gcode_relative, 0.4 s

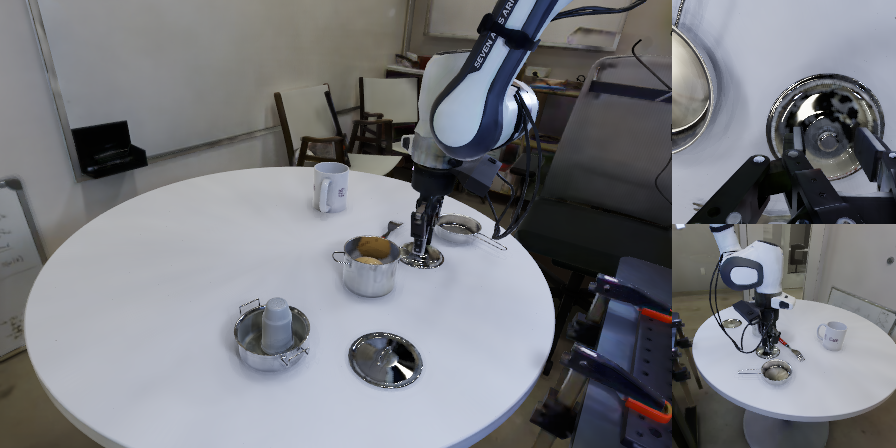R 497 -108 27, -1 0 -100, -16 99 0, 42. Camera 228 539 414, 53 -71 -46, -79 -61 5

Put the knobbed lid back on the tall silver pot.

G91 G1 X0.0 Y0.0 Z0.0 A0.0 B0.0 C0.0 S0.2
